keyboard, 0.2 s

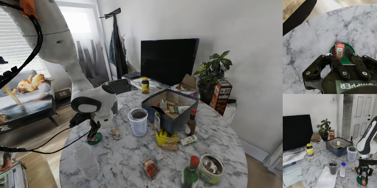R -328 494 425, -49 87 -2, 2 3 100, 42. Camera 524, -3 47 88, 100 7 0

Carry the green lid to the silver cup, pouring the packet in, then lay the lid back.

> r7
